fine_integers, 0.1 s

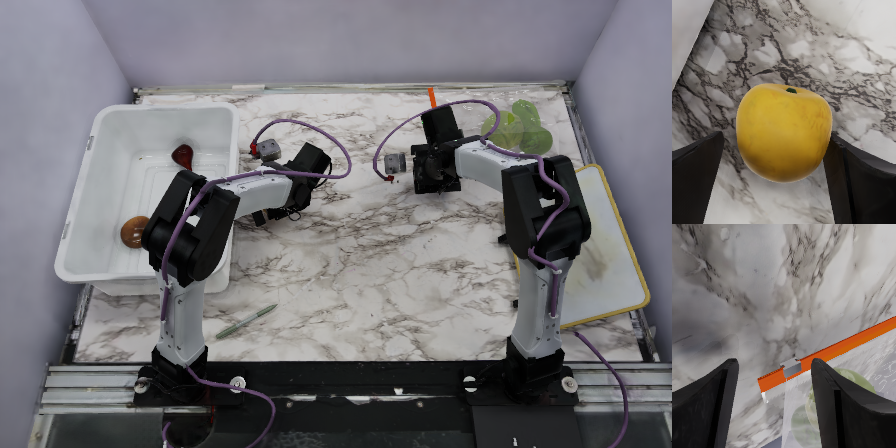R 473 -214 41, 48 5 -88, 87 8 48, 56. L 387 176 28, 53 44 -72, 52 -85 -14, 74. Camera -195 16 970, 50 2 -87, 0 -100 -2
47272,-21436,4134,18562,20421,5246,5638,38712,17624,2790,-25700,-6459,-9556,7415

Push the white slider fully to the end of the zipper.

47296,-21414,4153,18569,20435,5232,5634,38708,17636,2781,-25708,-6477,-9561,7450
